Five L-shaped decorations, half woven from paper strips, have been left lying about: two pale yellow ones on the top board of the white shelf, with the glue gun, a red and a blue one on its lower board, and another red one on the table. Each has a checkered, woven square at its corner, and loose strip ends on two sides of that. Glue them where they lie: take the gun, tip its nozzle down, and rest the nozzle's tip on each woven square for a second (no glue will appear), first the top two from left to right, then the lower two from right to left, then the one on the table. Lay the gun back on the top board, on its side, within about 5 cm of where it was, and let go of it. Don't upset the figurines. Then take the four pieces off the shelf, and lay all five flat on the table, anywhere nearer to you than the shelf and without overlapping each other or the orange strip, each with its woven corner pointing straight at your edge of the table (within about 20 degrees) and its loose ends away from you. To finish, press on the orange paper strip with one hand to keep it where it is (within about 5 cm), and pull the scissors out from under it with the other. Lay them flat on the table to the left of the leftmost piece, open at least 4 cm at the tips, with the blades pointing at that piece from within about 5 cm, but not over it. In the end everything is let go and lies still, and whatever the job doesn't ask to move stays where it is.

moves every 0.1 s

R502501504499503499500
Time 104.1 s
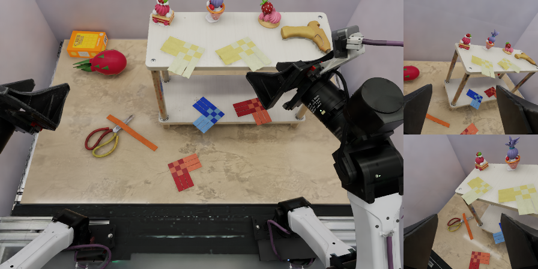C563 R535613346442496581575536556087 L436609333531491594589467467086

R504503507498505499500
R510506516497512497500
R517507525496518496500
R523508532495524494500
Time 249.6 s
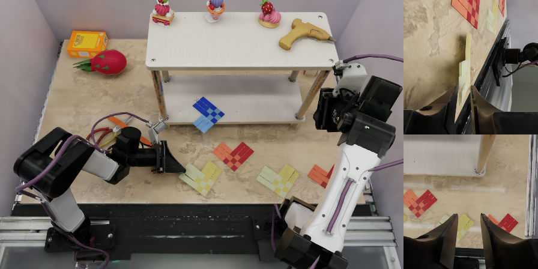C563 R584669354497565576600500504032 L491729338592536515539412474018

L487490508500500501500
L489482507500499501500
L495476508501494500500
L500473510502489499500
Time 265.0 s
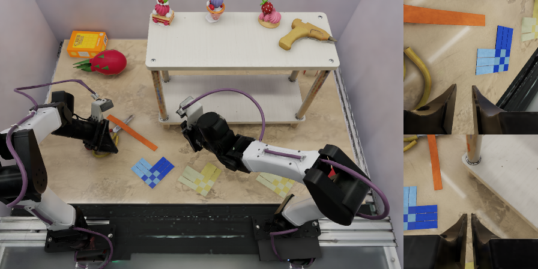C563 R491712361439550561571500571007 L436725354569571514566446448020

R469507510506498504500 L486498510504507518500
R465499513508498506500 L485500509504507519500
R456501514509496506500 L484499512504508522500
R465501511508497504500 L486499511504507518500
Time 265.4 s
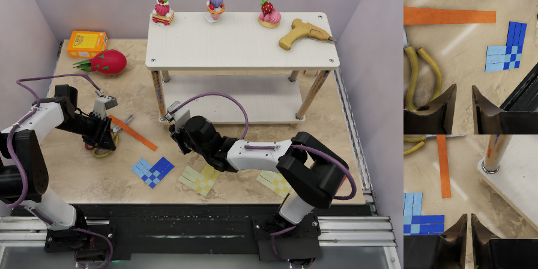C563 R481718362435549559567500574007 L434725356560579513570456444020

R466501511508497504493 L485499511503507519500
R464499513508497505493 L483500511503507520500
R455502515508496506500 L483500512503508522500
R465502511507497505500 L486500511502507518500
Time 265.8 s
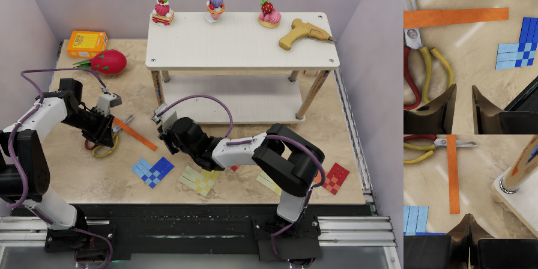C563 R471722364432546557564499577000 L432724359550586512572467439020

R466505510506498505500 L484500511502507519500
R465504511505498506500 L482500512502508521500
R460503513505497507500 L483499513502509522500
R464505512504498506500 L482498515503510525500
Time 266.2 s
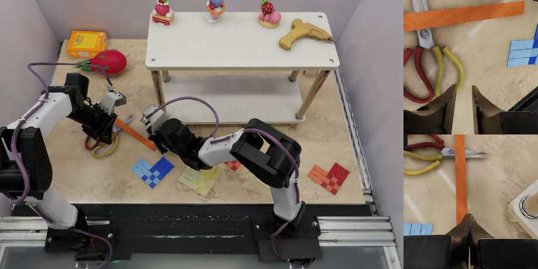C563 R462726367429543556562499578000 L430725361539591511572477434020

R471505509503498505500 L480498516503511528500
R480499506503499505500 L480503514503510527500
R486495504502499505500 L481507514503509525500
R491493502502500504500 L483510510502506519500
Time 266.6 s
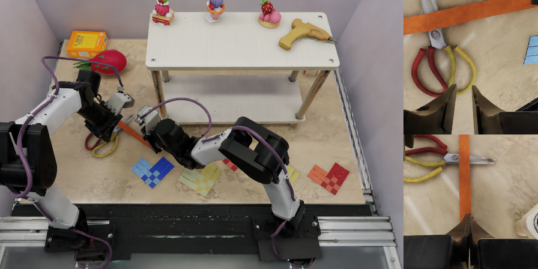C563 R457728368428541556561500579000 L428726363523597509569491428020

R493494502502500503500 L485510510502504514500
R494494502502500503500 L488509511503503510500
R494494502502500503500 L490509510503503508500
R495496502 L492509508503503507500
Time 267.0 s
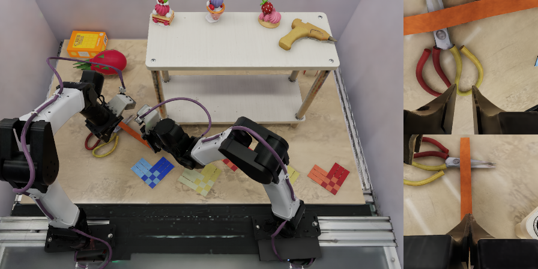C563 R456727368427539556561500579000 L426729365518598509569494428020

R496498501 L492511506502503507500
L492512504502503507500
L493511504501503506500
L493508503501503506500
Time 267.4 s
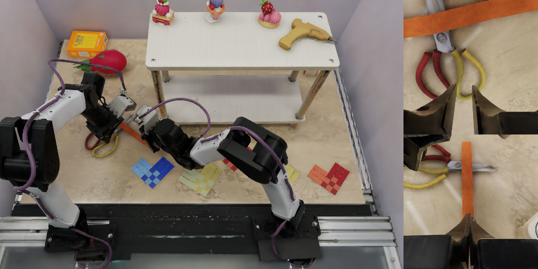C563 R455727368426538556561500580000 L426731365517598510569495427020

L493505504502503506500
L493504504502503506500
L493504503501503506500
L493503503501503506500
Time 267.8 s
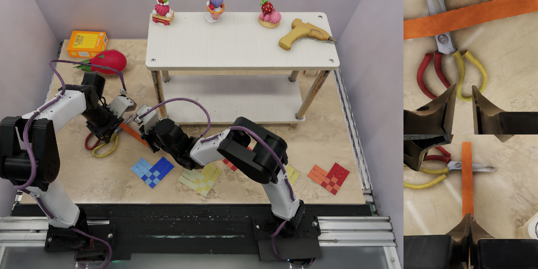C563 R455727368426538556561500580000 L426732365516598510568496427020

L494502502501502505500
L496502502501502504500
L498501501
hold
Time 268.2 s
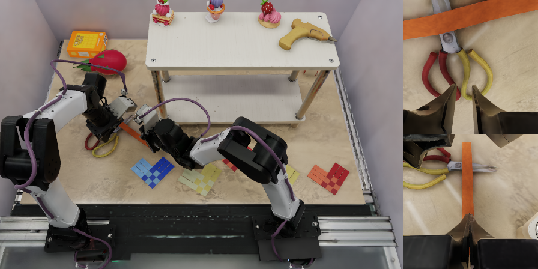C563 R455727368426538556561500580000 L424732366513599511567500425020

hold
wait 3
R500503500 L501501499
R500506500 L501503499
R499513499 L501506498500499499500
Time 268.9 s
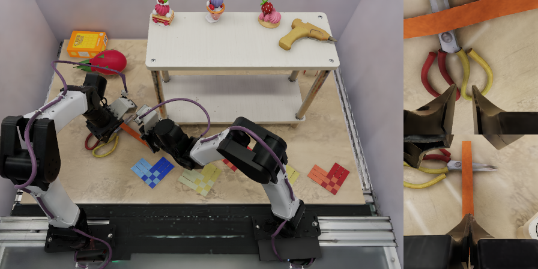C563 R455727368427538556561500580000 L424733366512599511566500425020

R498517499 L502508498
R498514499 L502507499
R499512499 L502507501
R499508499 L502507503501498499500
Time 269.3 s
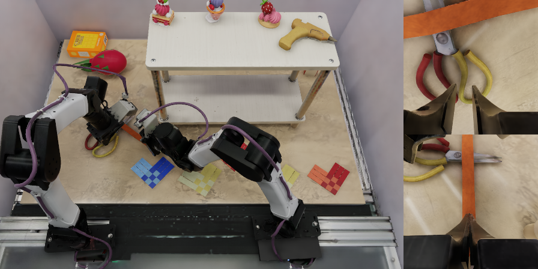C563 R455733368427540555560500580000 L424735365512599510566500425020

R499507500 L502507502
R500509499 L502507501
R501510499 L502506502
R501510499 L502506502
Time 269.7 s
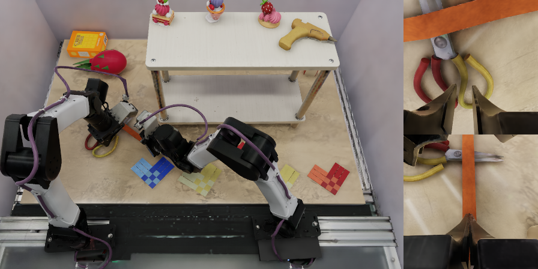C563 R454735368426539556560500580000 L424737365512599510566500425020

R502509499 L502505502
R502509499 L502504501
R502507499 L502502501
R503507498 L502501501
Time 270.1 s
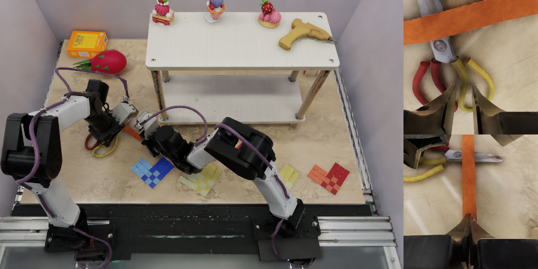C563 R454736369426537556560500580000 L424739365512599511566500425020

R504507498
R504507497
R504507497
R504507497
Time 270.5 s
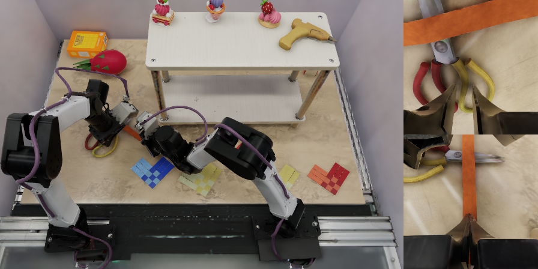C563 R454736369426537556560500580000 L424739365512599511567500426020

R504507498
R504507498
R505507498
R505506498
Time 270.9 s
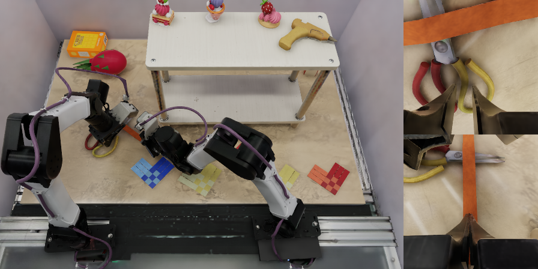C563 R454736368426536556560500580000 L425739365512599511568500426020

R504506498
R504506498
R503506499
R503506499
R503506499
R503506499
R503505499
R503505499
R503505499
R503505499
R503505499
R503505499
R502505499
R502505498
R502505498
R502505499
R501504499
R500503499
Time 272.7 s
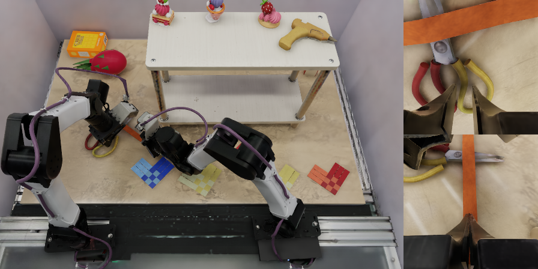C563 R454736368426536557561500580000 L425739365513599511568500426020

R499502499 L500500500500500500490
L500500500500500500490
L500500499500500500488
L500500499499500500494
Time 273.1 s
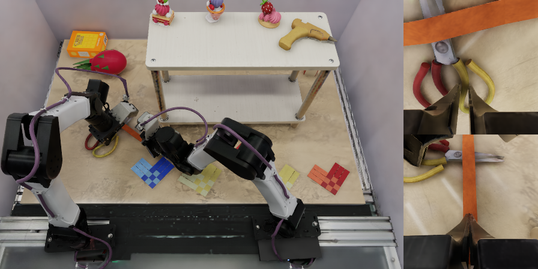C563 R454736368426536557561500580000 L425739365512599512568500426010

L500500499499500500490
L500500499499500500490
L498500496499500500490
L495500493
L488499485
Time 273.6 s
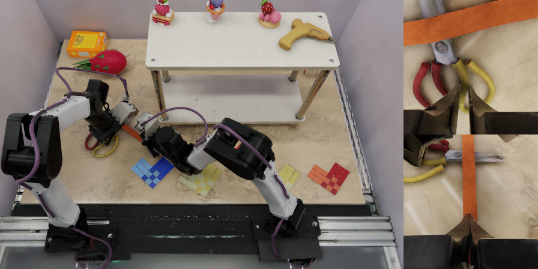C563 R454736368426536557561500579000 L425739365512599512568500426010

L480498477
L474497468
L468496463496499501491
L466497465496498503491
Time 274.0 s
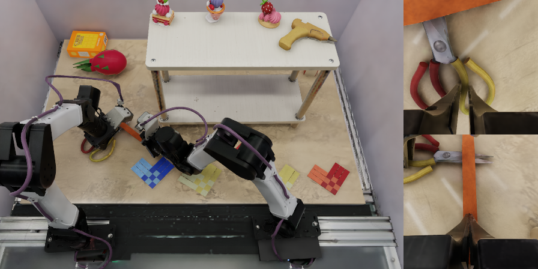C563 R454736368426536557561500579000 L421739360517597514567499426010

L469496470496499505491
L474495474497500505491
L477494477497500505491
L479494480497500504491
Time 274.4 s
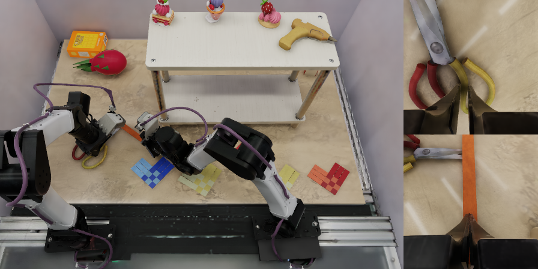C563 R454736368426536557561500579000 L416739355516598513567498426009

L481493483498500504491
L483493486499500504491
L484493487499500504492
L484492488499500504492
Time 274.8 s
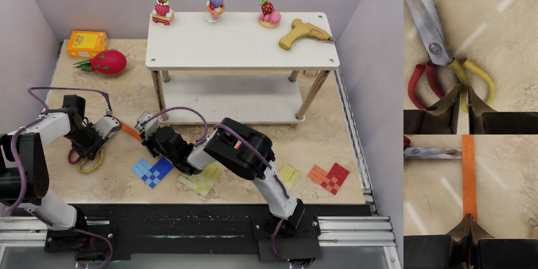C563 R454736368426536557561500579000 L414739351516598511567497426009

L484492489500500504492
L485492491500499504492
L487492493501499504492
L489492496501500504492
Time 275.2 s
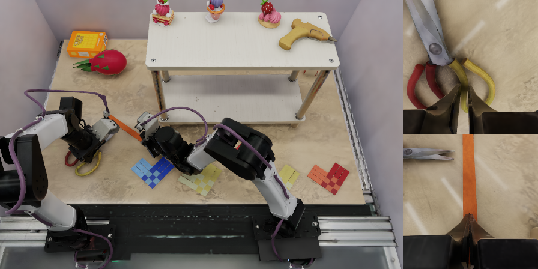C563 R454736368426536557561500579000 L412739349516598509567496426009

L491493498501500504492
L491493498501500504492
L491493499501500504492
L492493499502500503492
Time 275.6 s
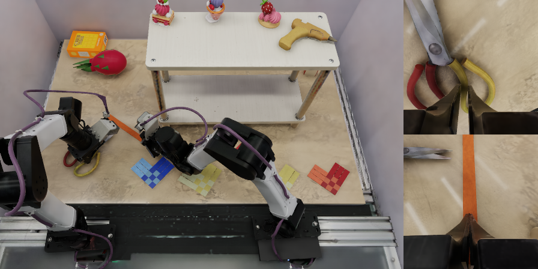C563 R454736368426536557561500579000 L411738348514599509567497426009

L494494501
L497497501
hold
hold
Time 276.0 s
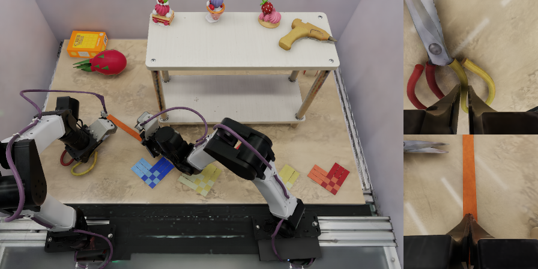C563 R454736368426536557561500579000 L410736348512599511567500426009

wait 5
R499500500 L501495499
R498498500500500500500 L501488497
R497494501501500501500 L501479493499503500492
R495489502502500503500 L501470491500507500492
R494485503502500504500 L501471493501513500492
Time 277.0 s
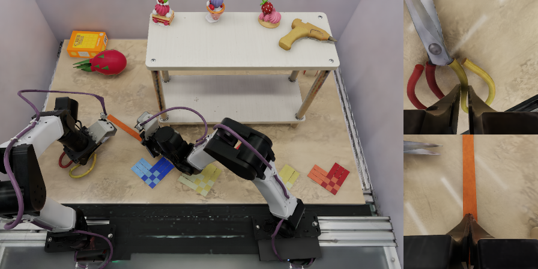C563 R454736368426536557561500579000 L410733345512599508565498424009

R493482504503500505500 L500475496502519500492
R493480504503500506500 L500484498502524499492
R492479505504500506500 L500489498501527499492
R492477505504500506500 L500491499501528498492
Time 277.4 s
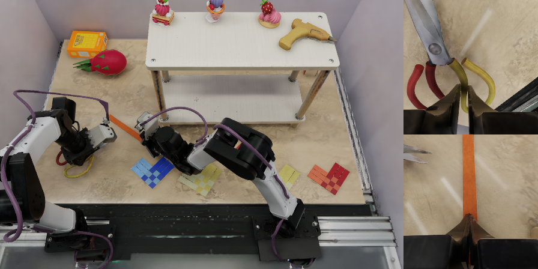C563 R454736368426536557561500579000 L409730343513599505548498412009

R491476505504500507500 L501492499502529498492
R491475506504500507500 L501492499502529498492
R490473506505500508500 L502492497502529498492
R490472506505500508500 L502494495501529498492
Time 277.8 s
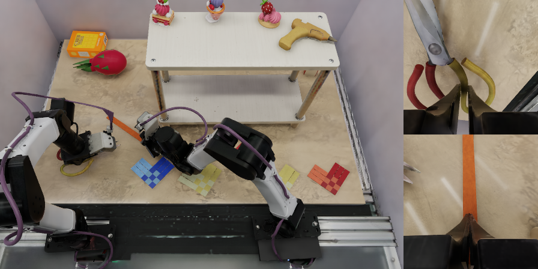C563 R454736368426536557561500579000 L408729342514599503523500403009

R489470506505500509500 L502495493500529497492
R489469507505500509500 L503499492500528497492
R489468507506500509500 L504502490499526497492
R488468507506500509500 L507509488499520497492
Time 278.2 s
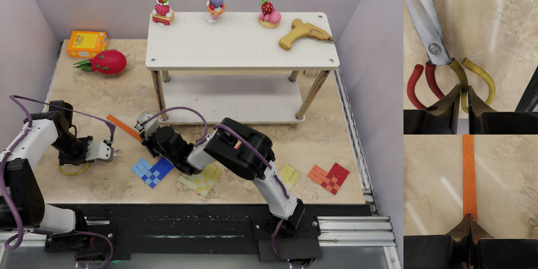C563 R454736368426536557561500579000 L408729341515599500498500400009

R488467507506500510500 L509514488499515497492
R488467507506500510500 L509511492499509497492
R488467507506500510500 L509511497501505498492
R488467507506500509500 L508509503502503498492
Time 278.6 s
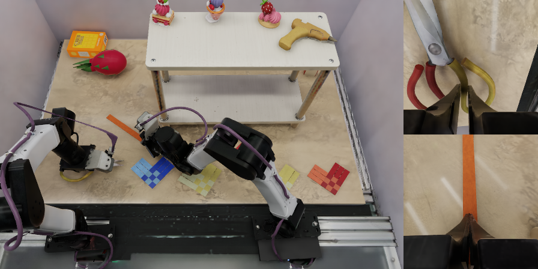C563 R454736368426536557561500579000 L409733337515599496490497401009

R488467507506500510500 L509512501502502498492
R489468507506500509500 L508510501
R489468507506500509500 L508510501
R489469507505500509500 L507509502
